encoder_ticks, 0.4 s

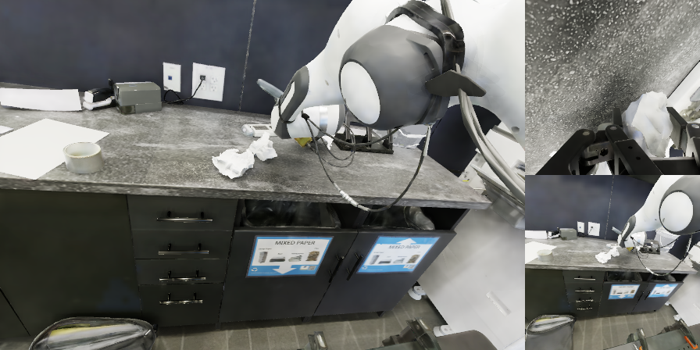R joints 30 58 -36 -85 23 170 54, 849 -22 73, 58 -26 -77, 73 58 36, 45. Camera 34 353 432, 80 -25 -54, -18 -97 18
2390,2707,1635,1080,2314,3977,2662,45

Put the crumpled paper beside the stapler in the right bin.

2390,2677,1643,1048,2304,3967,2642,5
